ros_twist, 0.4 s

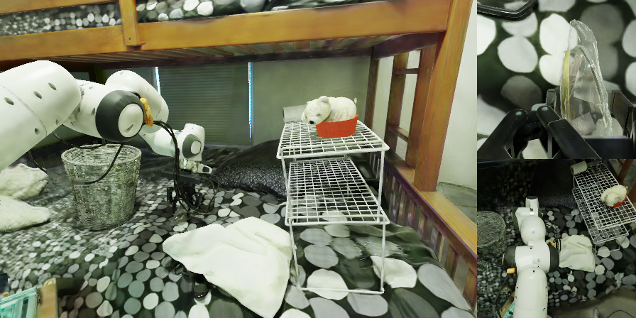R 516 437 41, -31 -9 -95, -66 73 15, 60. Camera 220 -480 544, 50 81 -30, 84 -54 -4

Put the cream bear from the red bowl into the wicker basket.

twist: {linear: {x: 0.000, y: 0.000, z: 0.002}, angular: {x: 0.00, y: -0.01, z: 0.01}}
gripper: {position: 0.075}
